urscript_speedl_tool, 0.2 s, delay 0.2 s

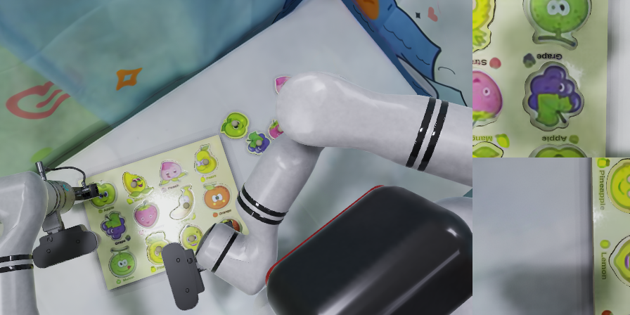R -7 845 -25, 0 100 1, -33 -1 94, 13. L -300 843 68, -3 99 10, -95 0 -31, 15. Camera 864, 0 99 17, 100 0 0

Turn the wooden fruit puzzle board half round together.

speedl(in_tool([-0.121, 0.139, 0.000, 0.02, 0.00, -1.26]), a=5) # right
rq_move(255) # right
speedl(in_tool([0.207, 0.067, -0.020, -0.11, 0.00, -1.26]), a=5) # left
rq_move(255) # left
